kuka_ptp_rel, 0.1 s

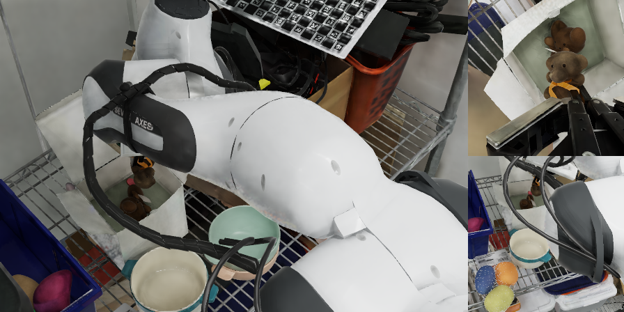R joints -6 56 -8 -62 22 129 5, 821 -121 187, 25 14 -96, 43 87 24, 5. Camera 169 237 1030, 49 -43 -76, -66 -76 0

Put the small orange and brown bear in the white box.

PTP_REL {A1 0.02, A2 0.91, A3 0.09, A4 0.14, A5 0.00, A6 0.90, A7 -0.11}
GRIP(0.4)
